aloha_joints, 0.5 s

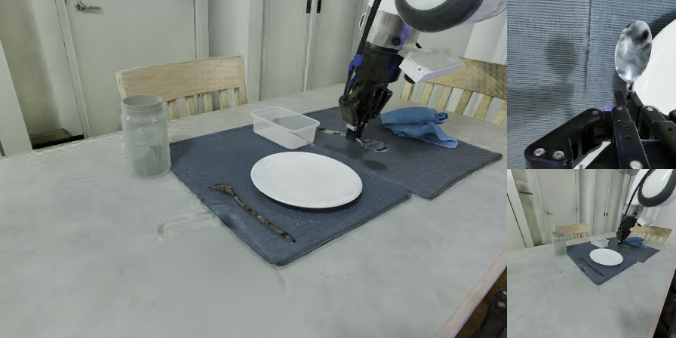R joints -4 15 1 -143 -3 168 -1, 507 -19 83, 15 -1 -99, 1 100 -1, 10. Camera 180 517 321, 66 -58 -47, -64 -76 4
[-0.061, 0.262, 0.014, -2.503, -0.058, 2.934, -0.012, 0.11]

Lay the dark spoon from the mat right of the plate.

[-0.130, 0.390, 0.046, -2.474, -0.041, 3.052, -0.086, 0.00]
